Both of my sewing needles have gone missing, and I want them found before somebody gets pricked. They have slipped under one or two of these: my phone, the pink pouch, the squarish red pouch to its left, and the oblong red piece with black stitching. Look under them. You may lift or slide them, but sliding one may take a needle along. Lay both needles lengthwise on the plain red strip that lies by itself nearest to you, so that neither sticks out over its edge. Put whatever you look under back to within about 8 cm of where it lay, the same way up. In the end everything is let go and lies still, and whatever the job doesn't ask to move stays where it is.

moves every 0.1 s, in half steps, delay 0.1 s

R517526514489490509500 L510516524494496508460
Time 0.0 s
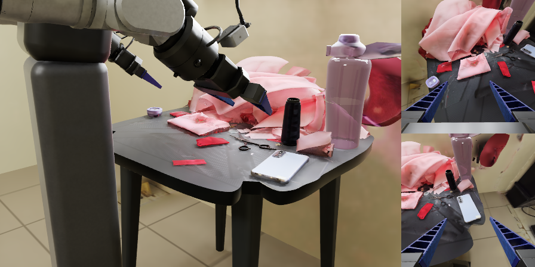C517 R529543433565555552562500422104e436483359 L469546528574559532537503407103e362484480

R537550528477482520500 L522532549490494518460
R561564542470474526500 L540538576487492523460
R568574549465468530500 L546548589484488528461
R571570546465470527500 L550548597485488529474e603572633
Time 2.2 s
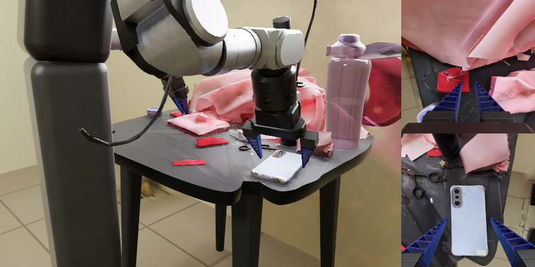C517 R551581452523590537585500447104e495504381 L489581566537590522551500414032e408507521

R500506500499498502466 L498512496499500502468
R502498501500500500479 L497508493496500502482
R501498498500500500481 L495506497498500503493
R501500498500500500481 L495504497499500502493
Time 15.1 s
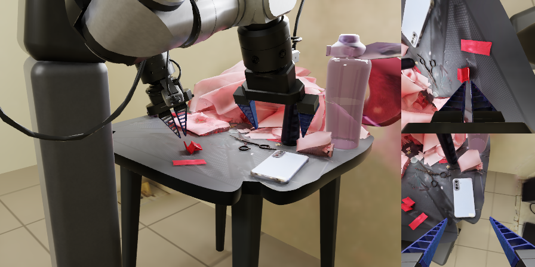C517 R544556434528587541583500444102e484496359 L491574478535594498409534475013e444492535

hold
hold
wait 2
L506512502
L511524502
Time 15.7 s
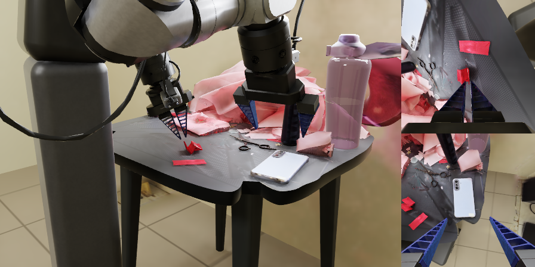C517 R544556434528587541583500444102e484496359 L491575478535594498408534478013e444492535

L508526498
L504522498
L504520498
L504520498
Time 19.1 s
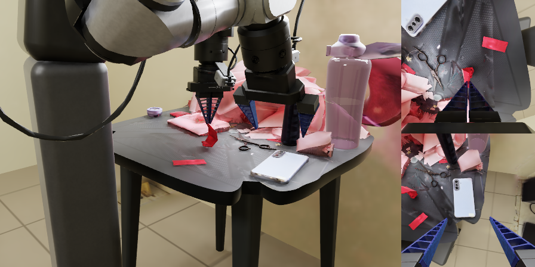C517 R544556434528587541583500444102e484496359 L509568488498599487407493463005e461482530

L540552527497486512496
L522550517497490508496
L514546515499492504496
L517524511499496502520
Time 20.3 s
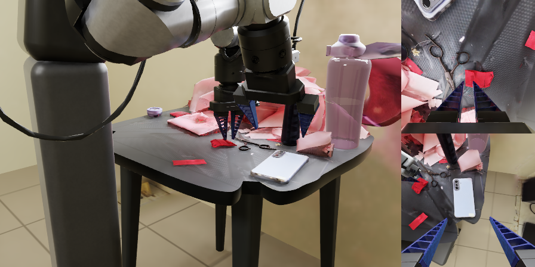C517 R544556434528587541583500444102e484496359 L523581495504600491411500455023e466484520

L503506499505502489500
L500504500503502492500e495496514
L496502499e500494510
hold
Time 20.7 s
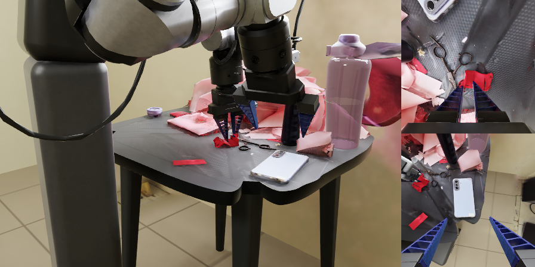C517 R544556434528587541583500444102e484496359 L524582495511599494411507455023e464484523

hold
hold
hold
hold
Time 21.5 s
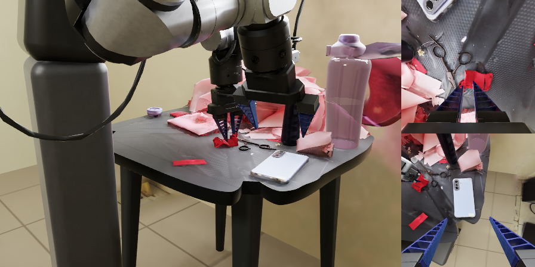C517 R544556434528587541583500444102e484496359 L524582496511599494411507455023e464484524

hold
hold
hold
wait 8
L500474500
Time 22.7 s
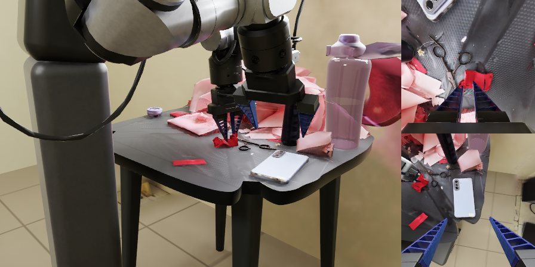C517 R544556434528587541583500444102e484496359 L524582496511599494411507455023e464483524

L500448500
L488456485499500502495
L473480469498500503495
L477512477
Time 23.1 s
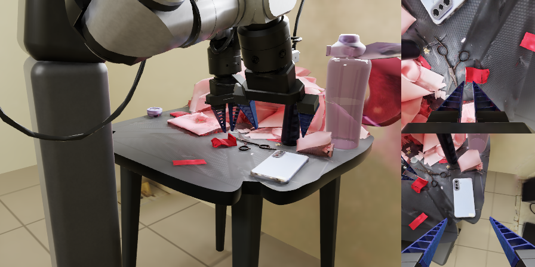C517 R544556434528587541583500444102e484496359 L521575494510599494411506454021e464481527

L490532493
L495534497
L495526497
L497520498
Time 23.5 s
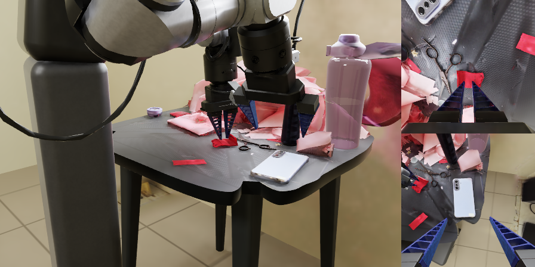C517 R544556434528587541583500444102e484496359 L519580492509599493411505455019e463483526

L498514499
L499508497
L498506499
L498504499
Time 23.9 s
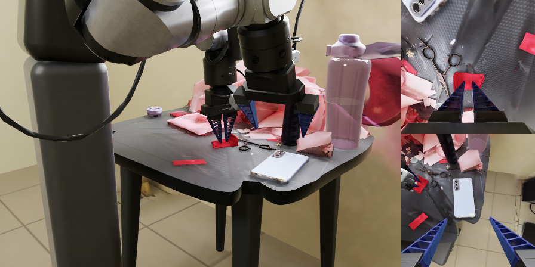C517 R544556434528587541583500444102e484496359 L519582492509599493411505454019e463484525

L498504499
L498504499
L498504499
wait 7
L496502499500502500509
L494502498500502500509
L492502497499502502516
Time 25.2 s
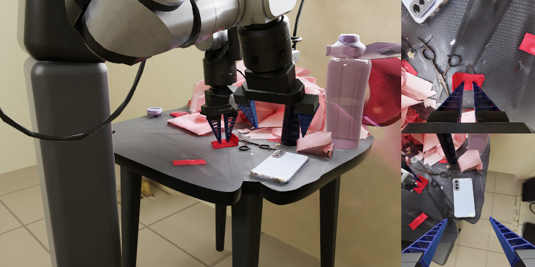C517 R544556434528587541583500444102e484496359 L518582492509599493411505455024e463484525

L494500498499500502512
L494500498499500502517
L494500498499500502512
L494500498499500502506
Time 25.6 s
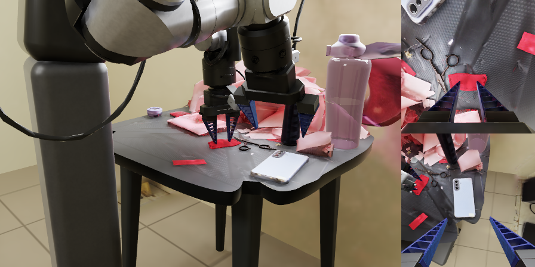C517 R544556434528587541583500444102e484496359 L518582491509599493411505455044e462485525

L497500498
hold
hold
hold
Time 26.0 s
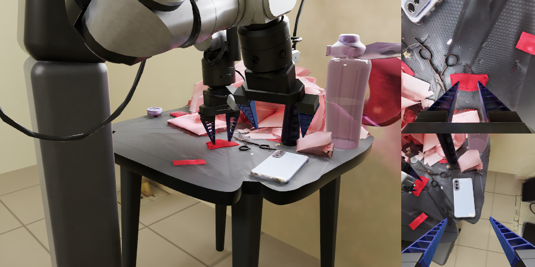C517 R544556434528587541583500444102e484496359 L517582491508599492411504455047e462485525

hold
hold
hold
hold
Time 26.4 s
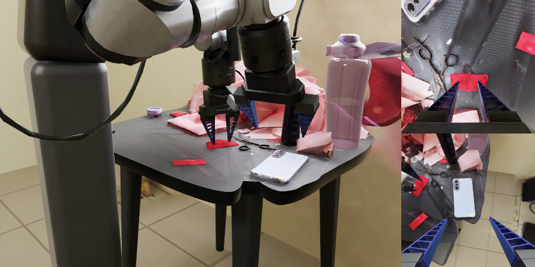C517 R544556434528587541583500444102e484496359 L517582491508599492411504455047e462485525

hold
hold
hold
hold
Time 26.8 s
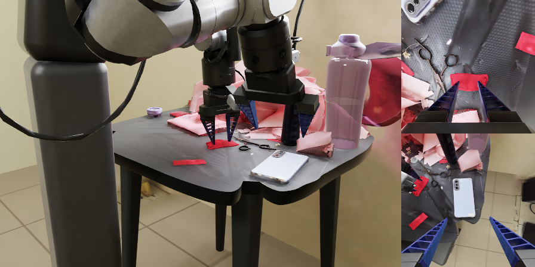C517 R544556434528587541583500444102e484496359 L517582491508599492411504455047e462485525

hold
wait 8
L497476512500494500500
L491450523500490500500
L496460527499466494484
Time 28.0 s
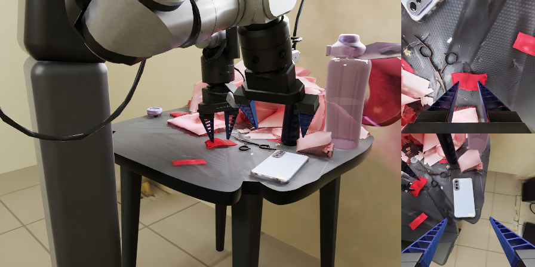C517 R544556434528587541583500444102e484496359 L516579493508599492412503453047e461484527

L499480516497444491484
L490492518497440493491
L491492523497440493500
L493492529497440491500
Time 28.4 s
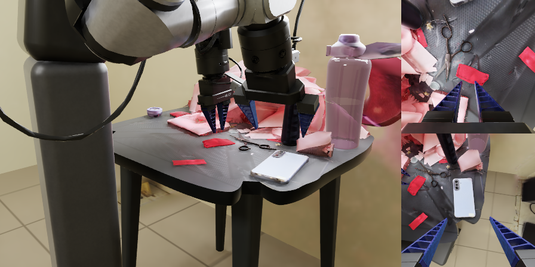C517 R544556434528587541583500444102e484496359 L515575497515599496438506422032e456485533

L489490531496438492500e455524513
L489490531497438493500e457526507
L489490531496438492500
L487490533496438492500
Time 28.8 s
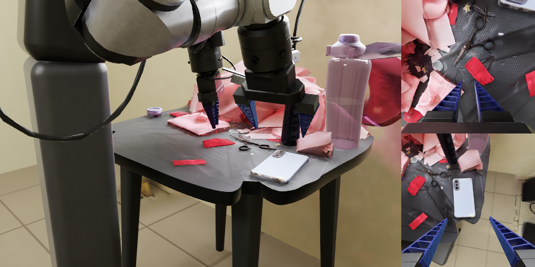C517 R544556434528587541583500444102e484496359 L513573503522598502480506402032e448489536

L489490534498438492500
L490490532498440492500
L489490531497438493500
L489490531497442493500
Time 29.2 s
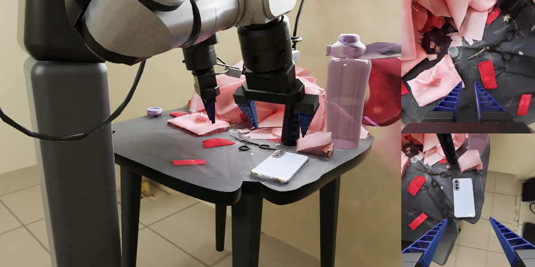C517 R544556434528587541583500444102e484496359 L511571510524596511527504404032e442492536

L492490526497448493500e476522486
L494494520499462494500e480520486
L495496511498474496500
L498496506499488497500
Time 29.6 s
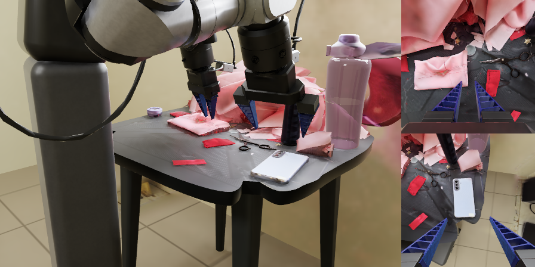C517 R544556434528587541583500444102e484496359 L509570515523596517558501418032e438496534

L501498503
hold
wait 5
L508520510500502500500
L515540517500504500500
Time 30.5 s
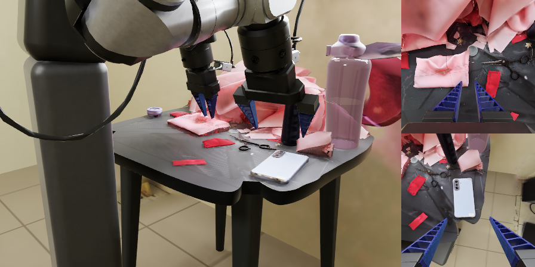C517 R544556434528587541583500444102e484496359 L509570516524595518560500420032e437496533

L510544514
L507538507
L503532502
L501532503
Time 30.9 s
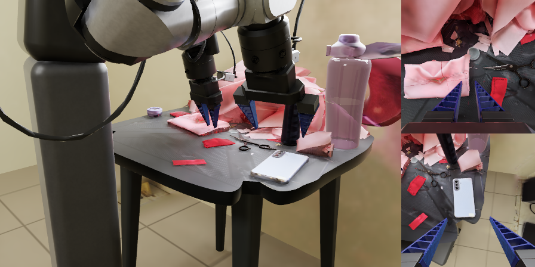C517 R544556434528587541583500444102e484496359 L511578518524595518559500419032e438497532

L498520499499502502468
L496508499499502502468
L496504495499500502482
L497502498499500502492
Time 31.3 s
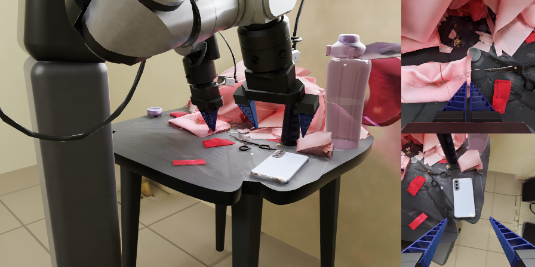C517 R544556434528587541583500444102e484496359 L512581519524595518558500419009e438498531

L497502498499500502492
L498502499500500500492
L493466507
L488432514
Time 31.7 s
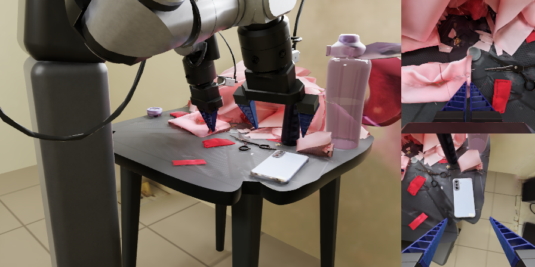C517 R544556434528587541583500444102e484496359 L511580518523596517558500419009e438497532

L489406527
L486398531
L478400543e469472542
L472406551e462468545
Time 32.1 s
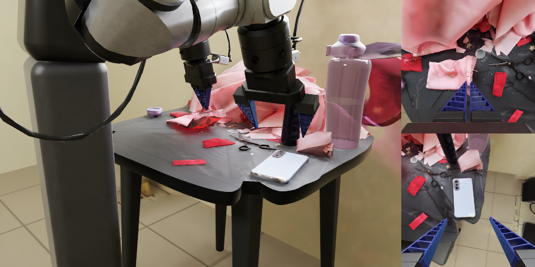C517 R544556434528587541583500444102e484496359 L506563524523596517559501419009e433492540

L462418559
L462426563
L457440563
L456448564
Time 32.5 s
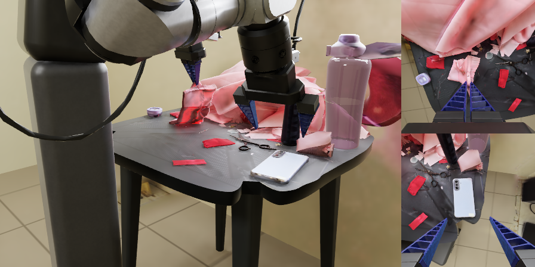C517 R544556434528587541583500444102e484496359 L497545538523596517558500419009e423483550

L467462552e456448536
L477472540e468452529
L489486519
L499494504
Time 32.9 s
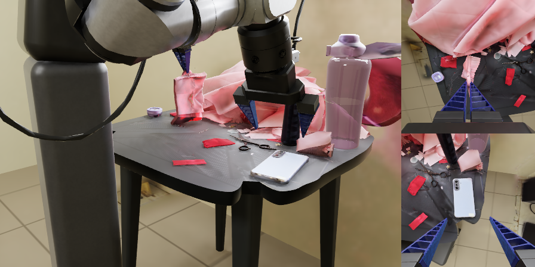C517 R544556434528587541583500444102e484496359 L491540546523596517559500419009e416476556

hold
hold
hold
hold
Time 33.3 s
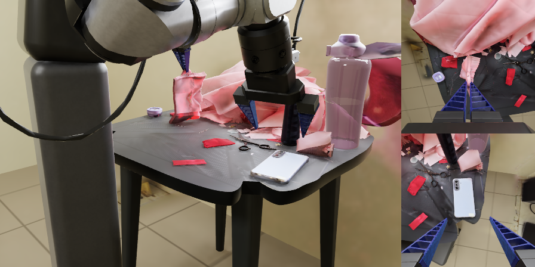C517 R544556434528587541583500444102e484496359 L491540546524596518559500419009e415475556

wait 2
L484478484
L465456469
L449472458
L439494451e467478509
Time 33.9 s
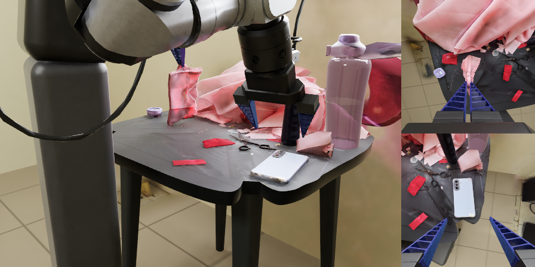C517 R544556434528587541583500444102e484496359 L486535542524595517559500419009e413473557

L432508447e466478508
L433510445
L456520434
L477530424
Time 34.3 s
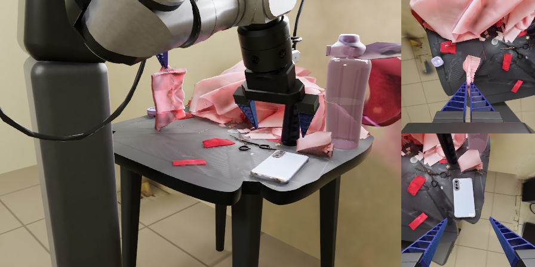C517 R544556434528587541583500444102e484496359 L474536531524595518559500419009e408472557

L515542418e565552476
L540548423e587550472
L552558431
L549568432
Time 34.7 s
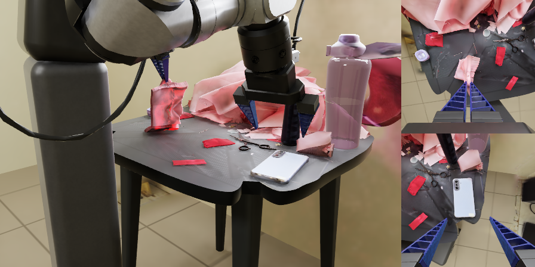C517 R544556434528587541583500444102e484496359 L479545515525595517559499419009e420483551

L544578436
L541582440e556534453
L532582454e544524460
L528578466
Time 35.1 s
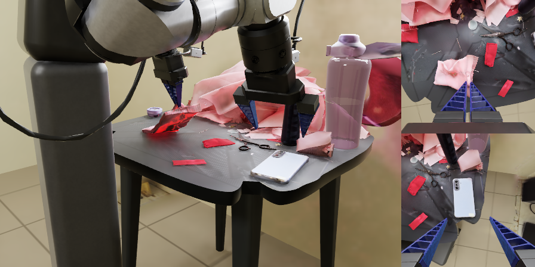C517 R544556434528587541583500444102e484496359 L488560501524596517558499419009e431493540

L517572478
L510566485
L503560492
L501554491
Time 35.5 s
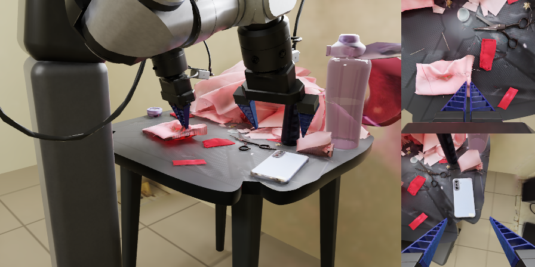C517 R544556434528587541583500444102e484496359 L492574496525595517558499419009e435497534

L499530497501500503514
L497510501501500503511
L499502502500500500508
hold
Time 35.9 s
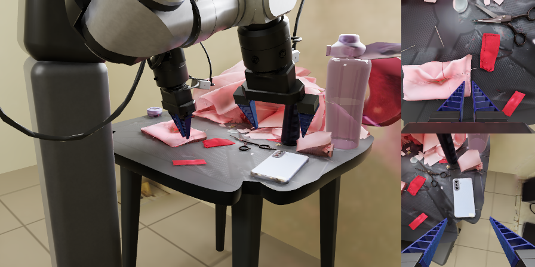C517 R544556434528587541583500444102e484496359 L492579495524596517558500419019e435499532

hold
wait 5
L504466512500496500500
L509432523499494502500
L537436566496480502500
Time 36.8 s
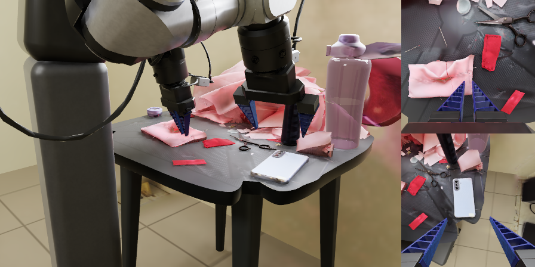C517 R544556434528587541583500444102e484496359 L492575497522596517560501420019e435497533

L553460604493468503500
L556486623495460504500
L552502615494460505500
L537528584497474505500
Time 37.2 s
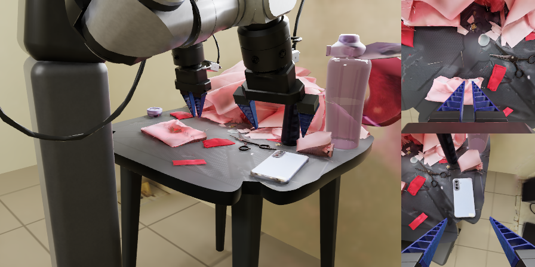C517 R544556434528587541583500444102e484496359 L501569516515597517576499435019e437492539

L525550556499486502500
L508556520
L500552507
L497538498e500518478
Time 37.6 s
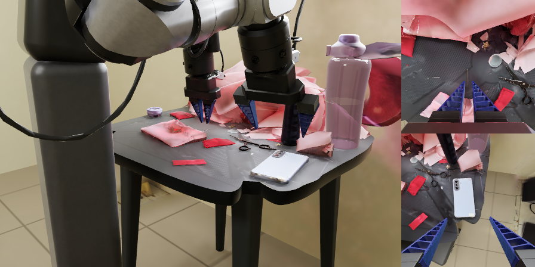C517 R544556434528587541583500444102e484496359 L506578526513598517582499443019e439492538

L497524498e500514483
L501514498
L501510498
L501506498
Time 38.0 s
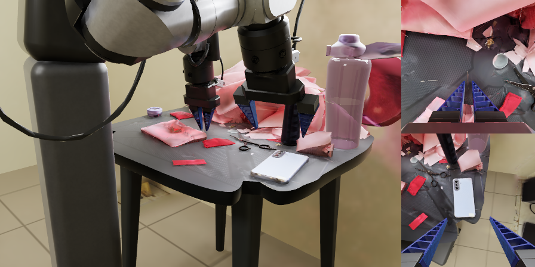C517 R544556434528587541583500444102e484496359 L505583526512598517582500443019e439494535

hold
hold
hold
L499504497500500500490
L499506497500500500490
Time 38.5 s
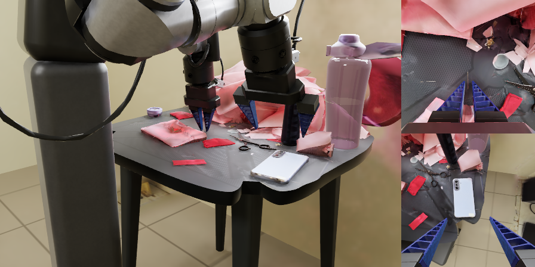C517 R544556434528587541583500444102e484496359 L505583526512598517582500443018e439494535

L499506497500500500485
L499504494499500502489
L498502496
L498502496
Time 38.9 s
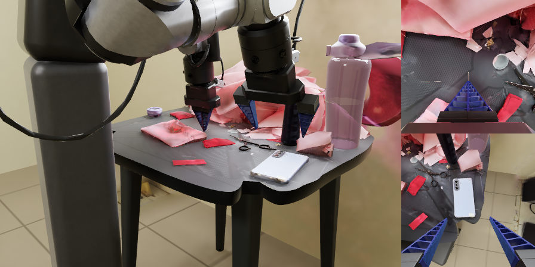C517 R544556434528587541583500444102e484496359 L506583527512598518582500443001e440494535

L498502496
L501476496
L503450492
L517446492
L522458489
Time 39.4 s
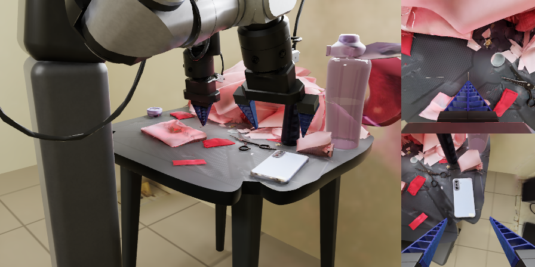C517 R544556434528587541583500444102e484496359 L505578526511598517582501443001e440493537

L514478490
L507492493
L502498497
hold
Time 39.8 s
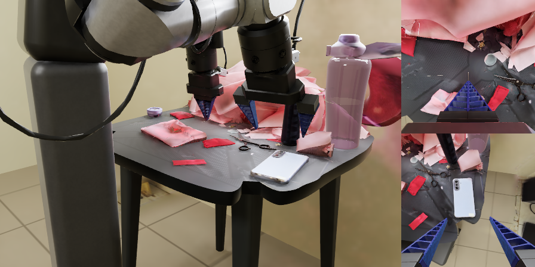C517 R544556434528587541583500444102e484496359 L507574525512598517582501443001e441492537

hold
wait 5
L495484465497512498500
L488468429495522497500
L480478394493536495500
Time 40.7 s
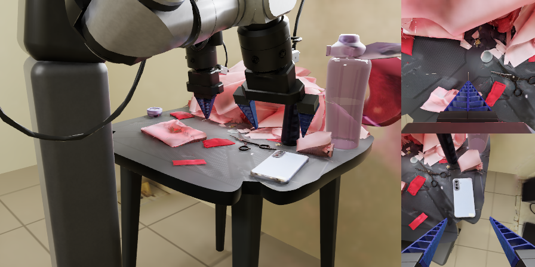C517 R544556434528587541583500444102e484496359 L507571520514598515579499439001e441492537

L476490375492546494500
L472504363489548495500
L474510364489546495500
L474520364491548496500
